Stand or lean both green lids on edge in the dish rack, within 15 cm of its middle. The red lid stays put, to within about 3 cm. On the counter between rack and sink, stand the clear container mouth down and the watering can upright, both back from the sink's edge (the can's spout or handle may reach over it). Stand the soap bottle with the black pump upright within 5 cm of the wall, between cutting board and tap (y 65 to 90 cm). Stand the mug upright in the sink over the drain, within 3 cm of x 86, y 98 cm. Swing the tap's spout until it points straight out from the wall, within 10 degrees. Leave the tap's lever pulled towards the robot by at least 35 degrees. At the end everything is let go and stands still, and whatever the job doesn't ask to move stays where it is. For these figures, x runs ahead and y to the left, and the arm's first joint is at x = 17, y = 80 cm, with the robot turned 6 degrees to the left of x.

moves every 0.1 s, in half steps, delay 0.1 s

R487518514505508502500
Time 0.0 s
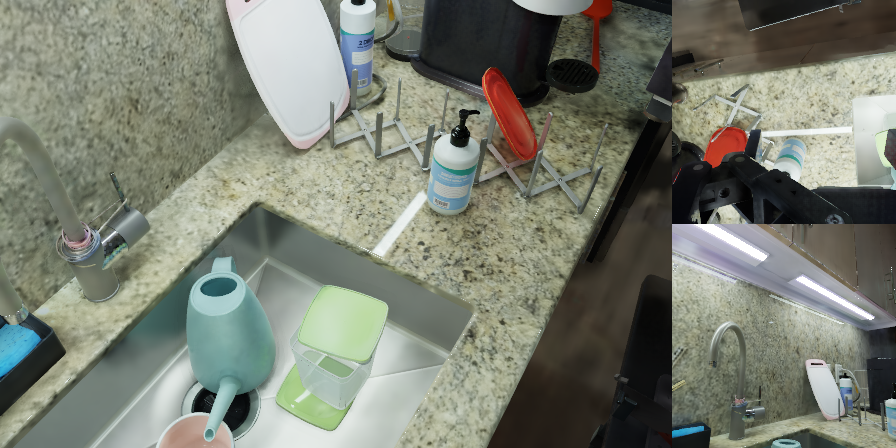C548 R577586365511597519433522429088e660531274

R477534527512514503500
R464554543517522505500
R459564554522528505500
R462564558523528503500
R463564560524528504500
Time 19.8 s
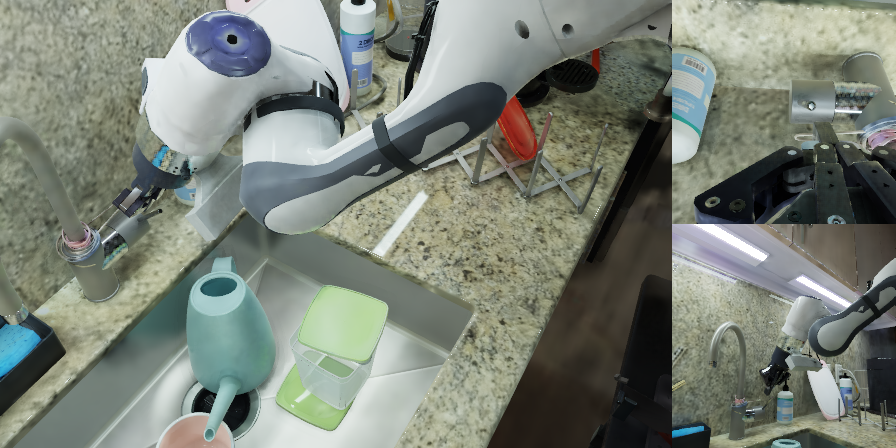C548 R437647391453584527451501413000e576560350

R536496483
R531502485
R528500486
R526498490
R524498489
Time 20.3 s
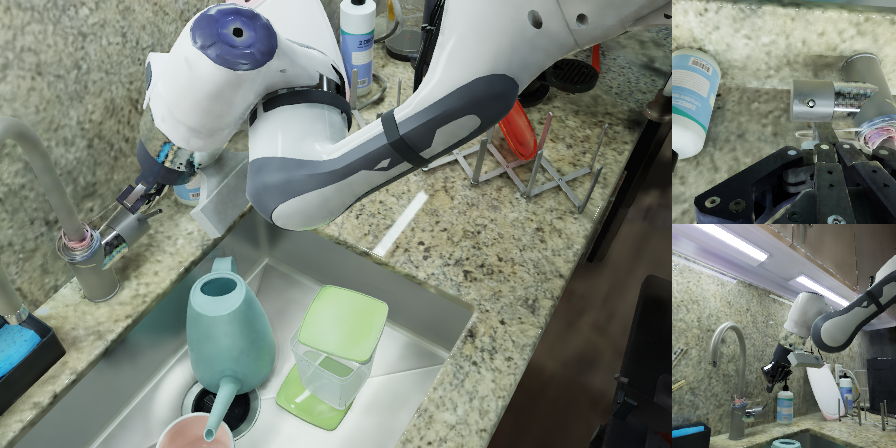C548 R439646390454585527451501413000e577557350

R518500488
R511504490
R503504493
R499504497
R496502500
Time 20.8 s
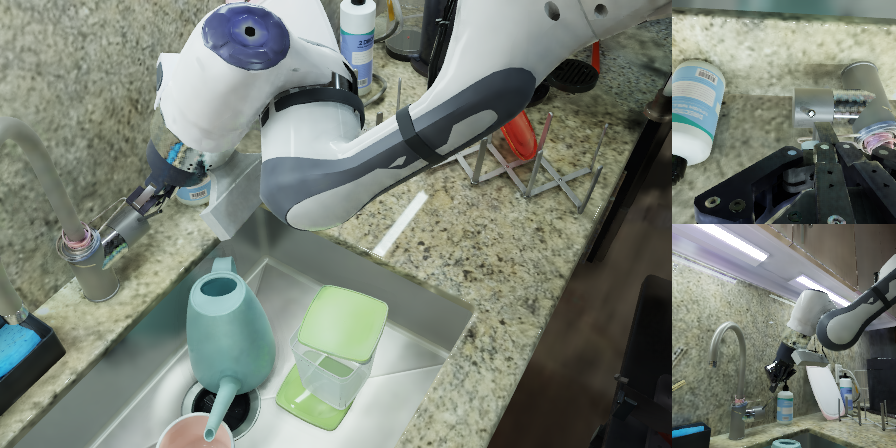C548 R443646388455585527450500414000e579554349

R495500502
R495500502
R496500505
R496500505
R497500503
R497500503
R497500503
R497500503
R497500503
R497500503
R497502503
R497502503
R497502501
R497504501
R509506495507494494500
R522508490512488488500
R541512481520482478500
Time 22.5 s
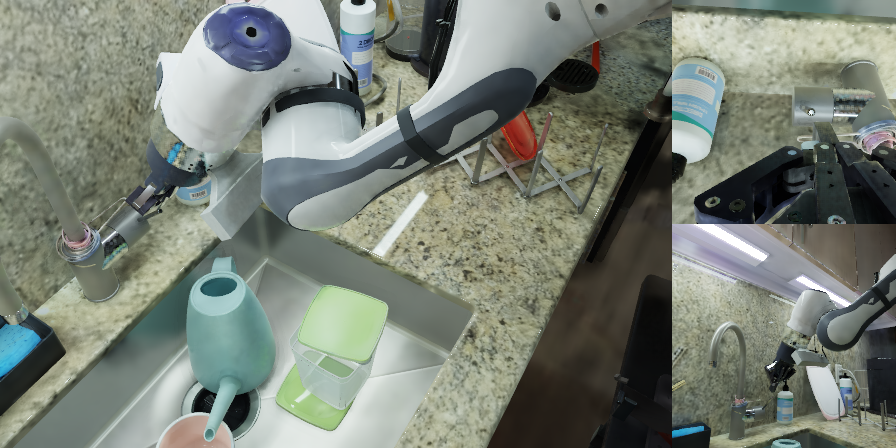C548 R442645389454585527451501413000e579554349

R560516472526476470500
R575512467531472463500
R584506467533472460500
R592504470534472456500
R593502473534470456500
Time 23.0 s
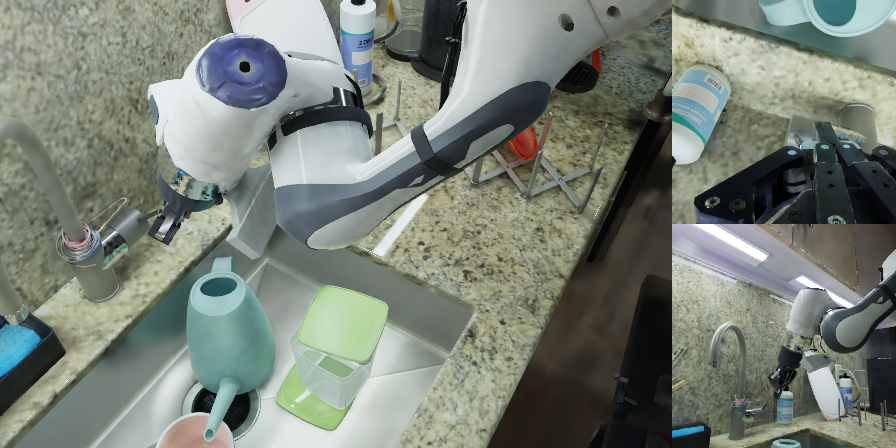C548 R449650384463587533466520408000e580551346

R593506473533470455536
R592508475533470455536
R592510475531470455533
R589512476528470456523
R587514477526470455513
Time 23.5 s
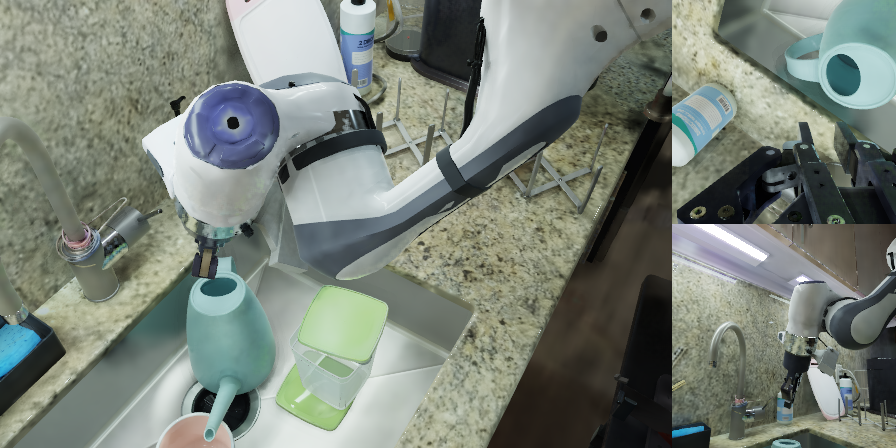C548 R461654379478588543491542410028e581545340

R587514477526470455500
R584516478525470452500
R582516477525470452500
R582514477523470451500
R579514478523470453500
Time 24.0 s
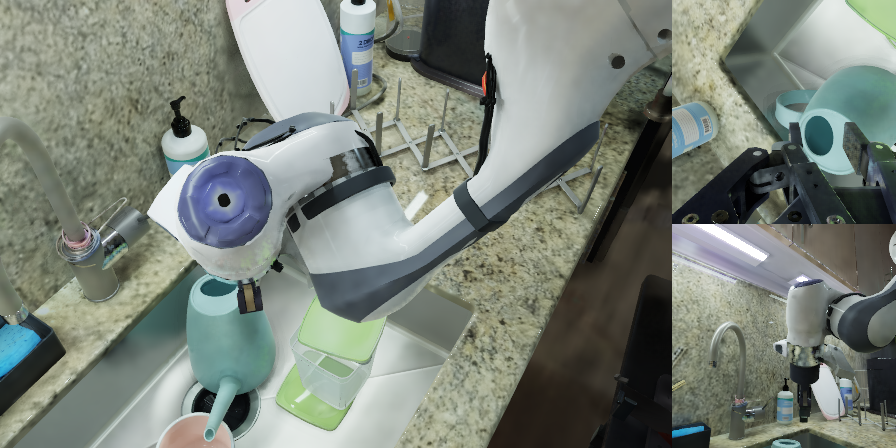C548 R473659374492585552520552417036e580543336

R579514478521470452500
R579514480520470450500
R579514480518472449500
R579514480518472449500
R577516479515472450500
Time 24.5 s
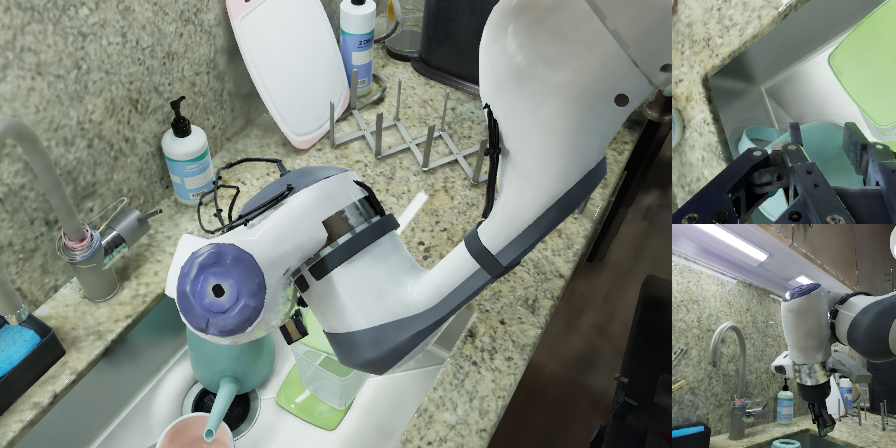C548 R485665369506579560549550429036e577543332

R575518478513472449500
R575520478512474447500
R572522479511474446500
R569526478511476446500
R569528478509476445500
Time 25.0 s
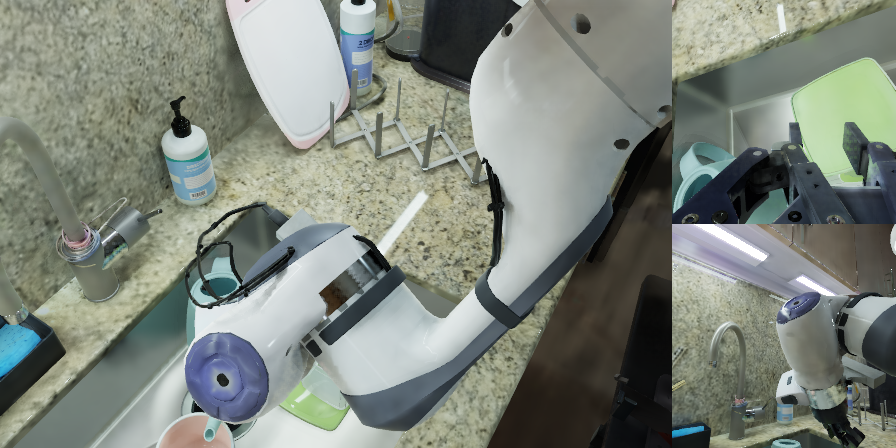C548 R496669365519571568573536442036e574544329

R566528479508478447500
R561526481506480450500
R549518487504484460500
R543516491502488466500
R537512494502490470500
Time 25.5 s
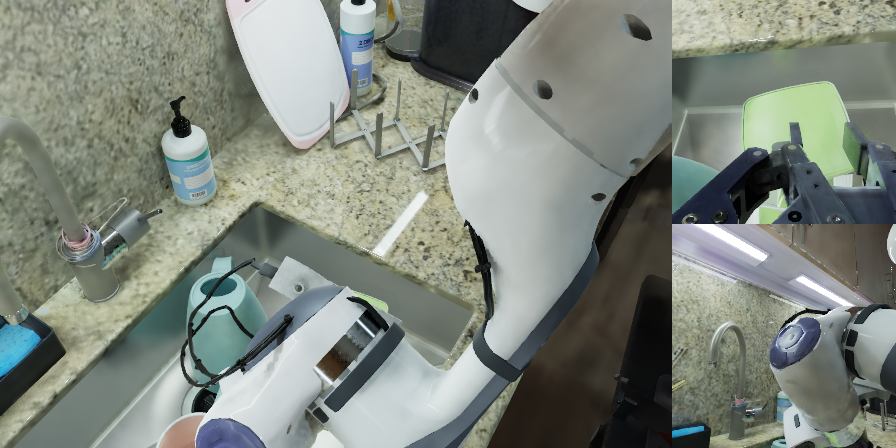C548 R506674360529562573587516453036e569547327

R535510496503492473500
R530510496504492476500
R524506495502494481500
R520506498503494484500
R520506500502496486500
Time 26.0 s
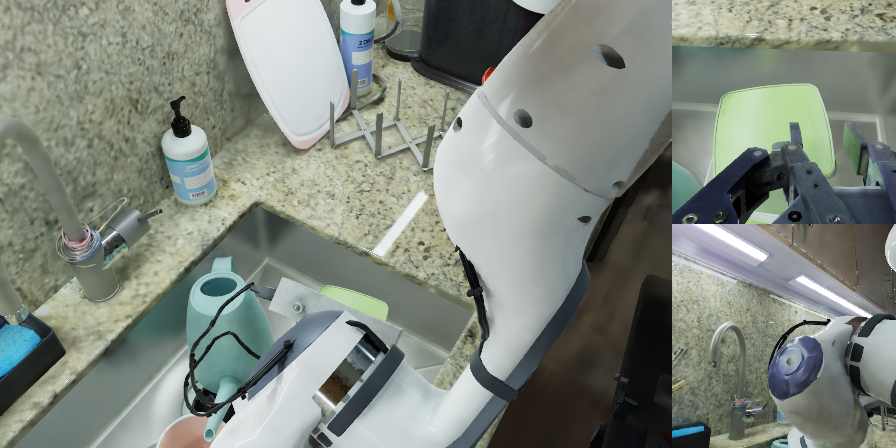C548 R510677359533558575590506456036e567550327

R519508502502496486500
R517508501502496486500
R514504502503498488500
R511500500502498490500
R508496501501498492500
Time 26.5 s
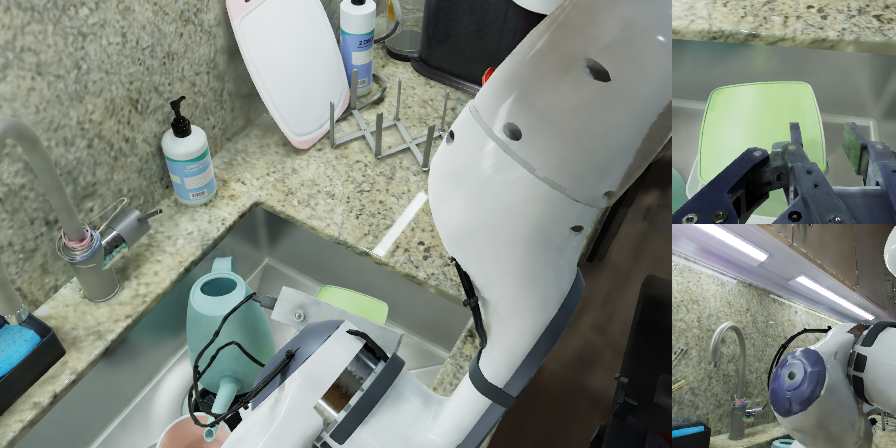C548 R512679359534556575591502458036e566551327

R506494501502498495500
R505494502502498495500
R506496501
R504496500
hold
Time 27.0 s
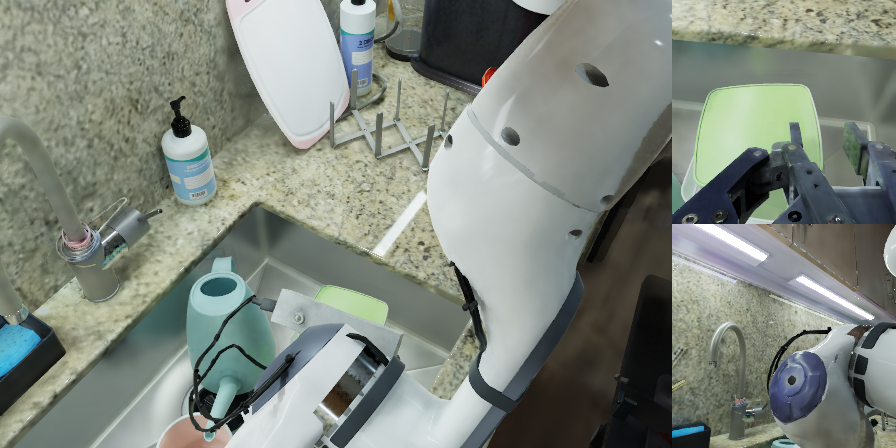C548 R512679359534555576591501459036e566551326

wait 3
R503504503
R504508506
R504514511
R504518511
R501522512
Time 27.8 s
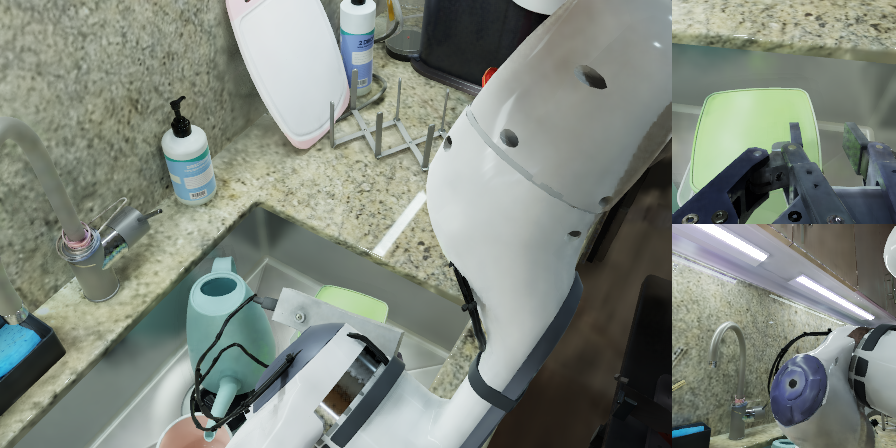C548 R513679361535554577591500458036e566551326

R500524511
R498524510497500501500
R496526505
R493530501
R491532500
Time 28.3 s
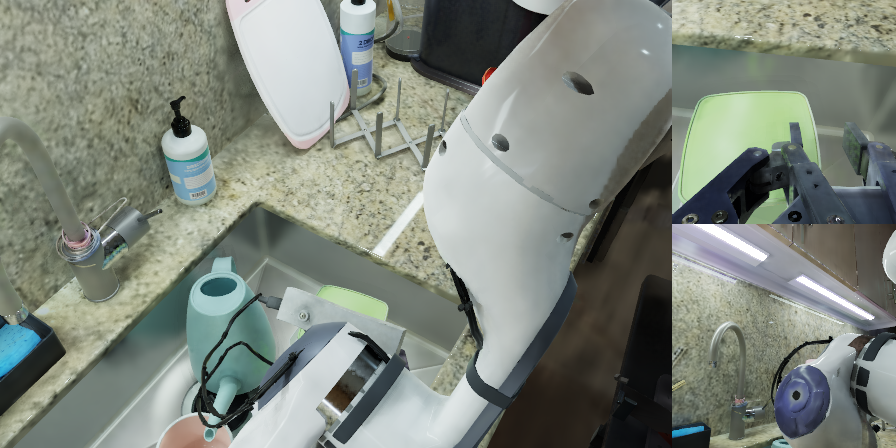C548 R515681363536553577591499458036e565553327

R500500500500500500500
R500500500
hold
hold
R498500499500500500464
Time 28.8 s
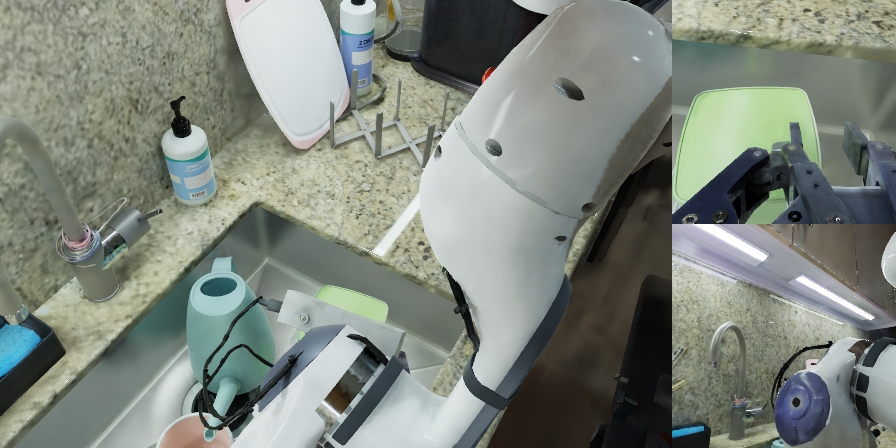C548 R515682363537553577591498458036e564554328

R498502499500500500464
R498502499500500500467
R498502499500500500478
R498502499500500500488
hold
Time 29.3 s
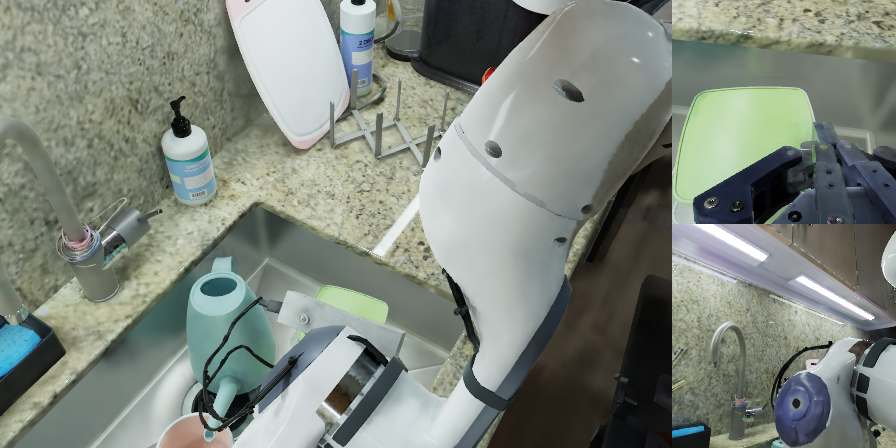C548 R515682363537553577591498458001e564554327

hold
hold
R500502500500500500536
R500502500500500500536
R500502500500500500533
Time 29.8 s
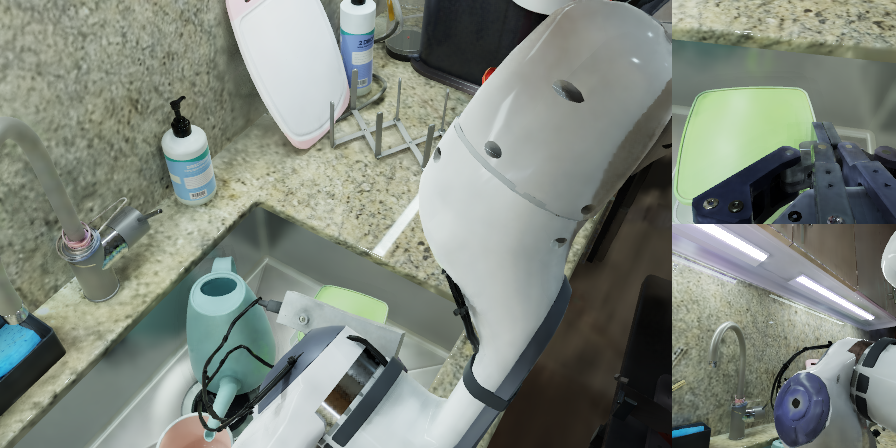C548 R515682363537552577591498458008e564554327

R500502500500500500523
R500502500500500500513
hold
hold
hold
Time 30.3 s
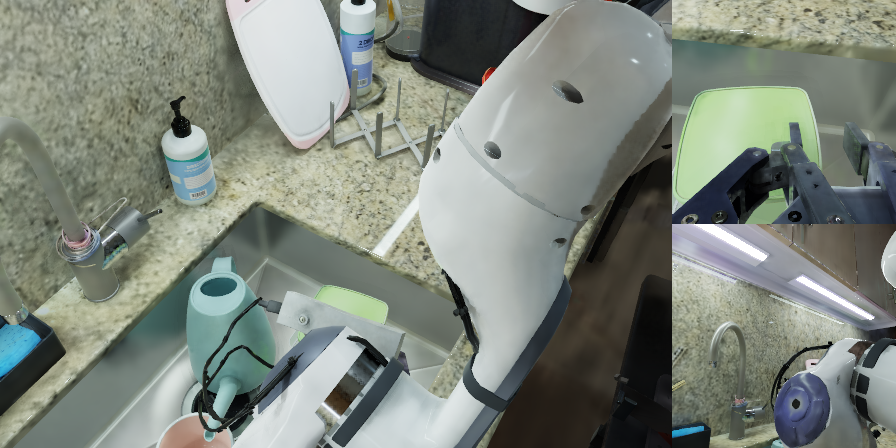C548 R515683363537553577591498458036e564554327

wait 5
R498506499499500502500
R496512498
R495518498498500504500
R492522499
R492524499498500505500
R490526498497500507500
R493526497497502507500
R493532495497502507500
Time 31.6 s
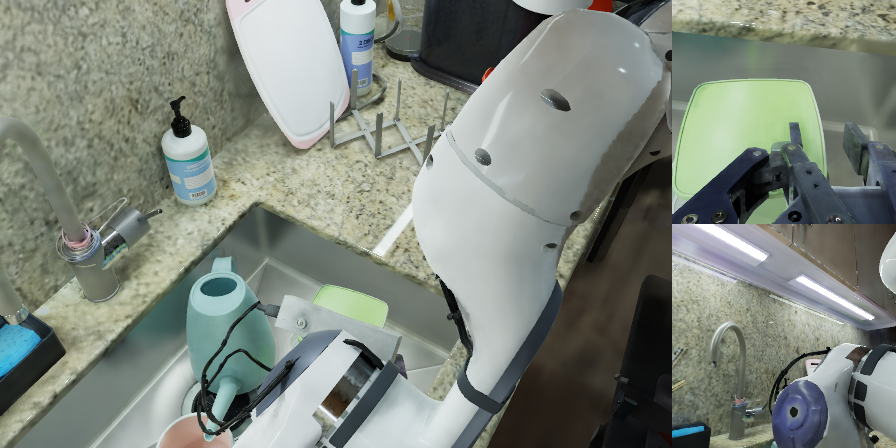C548 R514684363537553577591498458036e563556328

R495538496497502507500
R500500500500500500500
hold
hold
hold
